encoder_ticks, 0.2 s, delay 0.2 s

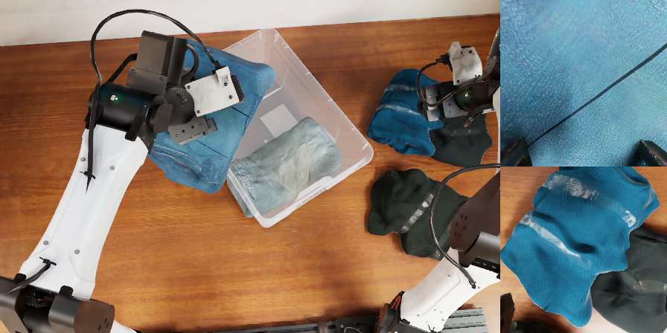R joints -25 113 100 -59 -10 -29, 426 -410 154, 35 4 -94, 9 -100 0, 95. L joints -21 98 100 -58 7 53, 404 76 258, 46 -31 -83, -88 -31 -37, 63. Camera 39 20 903, 35 -3 -94, -8 -100 0
1767,3331,3191,1375,1929,1723,95,1807,3158,3185,1391,2129,2647,63

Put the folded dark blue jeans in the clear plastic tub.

1767,3331,3191,1375,1929,1723,95,1758,3286,3340,1376,2167,2771,23
